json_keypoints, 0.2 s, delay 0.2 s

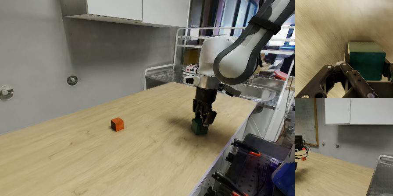R 333 -9 32, 1 0 -100, -79 61 -1, 51. Camera 119 557 370, 63 -69 -37, -73 -68 2
{"arm": {"points": [331.9, -9.3, 152.1, 361.1, -31.0, 32.4, 304.8, 12.0, 31.9]}}

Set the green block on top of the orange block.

{"arm": {"points": [336.3, -8.8, 147.3, 348.1, -18.2, 27.2, 323.5, 0.7, 27.3]}}
